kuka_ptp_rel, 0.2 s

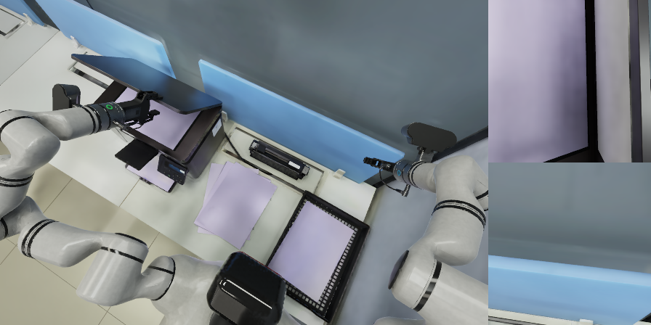R joints 123 72 -76 59 -138 -51 146, 537 -197 321, 43 13 -90, 19 -98 -5, 62. L joints 18 -45 -140 -110 -97 80 81, 343 440 420, 72 1 -70, 70 -1 72, 40. Camera 132 38 1003, 29 16 -94, 49 -87 0

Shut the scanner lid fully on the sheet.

R: PTP_REL {A1 1.13, A2 1.23, A3 3.75, A4 8.47, A5 2.65, A6 8.28, A7 -5.05}
R: GRIP(31.6)
L: PTP_REL {A1 7.19, A2 -16.44, A3 -3.62, A4 -9.71, A5 3.81, A6 -4.08, A7 7.17}
L: GRIP(39.7)
